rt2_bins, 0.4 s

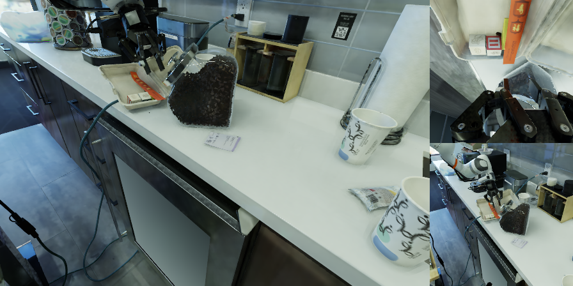R 572 -134 116, -1 -59 -81, 99 -12 8, 41. Camera 204 -677 303, 65 51 -57, 66 -75 8

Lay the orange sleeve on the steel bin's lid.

0 123 114 100 130 134 127 137
